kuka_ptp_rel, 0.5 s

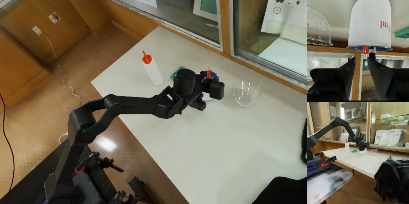R joints -9 145 94 27 -18 168, 649 -48 117, 90 17 -39, -21 97 -7, 29. Camera 310 -403 704, 17 60 -78, 70 -63 -34

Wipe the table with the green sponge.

PTP_REL {A1 0.80, A2 -9.69, A3 -10.75, A4 -1.93, A5 1.22, A6 -7.36}
GRIP(28.4)
